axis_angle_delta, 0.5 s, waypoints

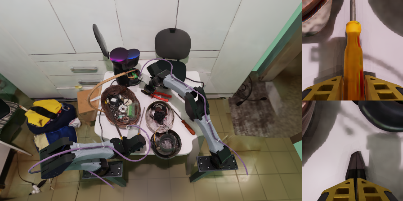R 483 54 60, 28 49 -83, 89 -45 3, 0. L 155 128 28, 60 -21 -77, -24 -97 7, 20. Camera -178 38 957, 53 -1 -85, -5 -100 -2

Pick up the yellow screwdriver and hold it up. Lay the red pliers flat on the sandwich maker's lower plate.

right position: 0.0 -0.2 2.6; rotation: 0.04 -0.91 -0.41 1.2
left position: 0.2 0.0 9.3; rotation: -0.44 -0.87 0.21 14.5; gripper: 0.0
